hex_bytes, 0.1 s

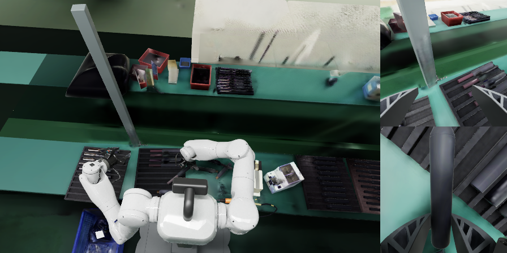R 38 1355 527, 1 100 0, -65 1 76, 26. L -370 1188 547, 37 57 74, 90 -1 -44, 90. Camera 1423, 2 85 52, 100 -2 0

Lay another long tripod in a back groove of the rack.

8027FD8008067FDA67FF6800800800800800800000
